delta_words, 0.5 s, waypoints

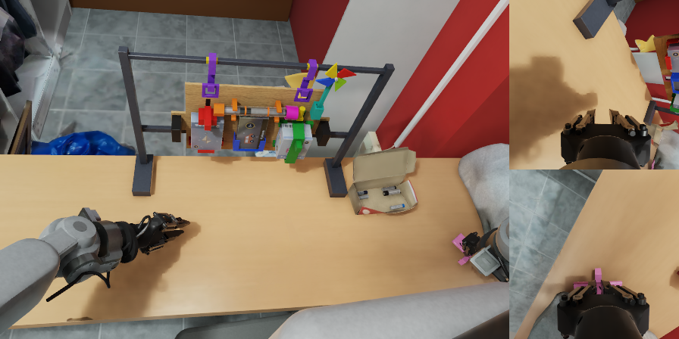R 662 833 341, 32 92 24, -61 0 80, 12. L -53 814 368, 58 66 48, 46 -75 48, 29. Camera 873, 11 83 55, 99 -14 0

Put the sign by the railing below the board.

R left 136 up 48 near 23 tipnear 10 cw 14 tipleft 25 close 12 L right 0 open 1
